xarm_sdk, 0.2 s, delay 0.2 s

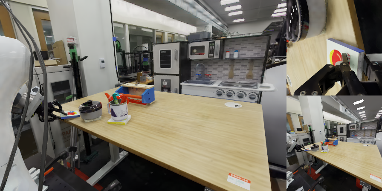R 352 405 23, 68 -28 -67, -62 27 -74, 29. Camera -20 -415 348, 79 55 -29, 55 -83 -6
arm.set_servo_cartesian([351.8, 405.5, 22.8, -132.3, 0.6, -112.9])
arm.set_gripper_position(274)

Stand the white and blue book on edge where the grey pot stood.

arm.set_servo_cartesian([356.3, 398.8, 62.6, -133.5, 0.1, -112.5])
arm.set_gripper_position(0)
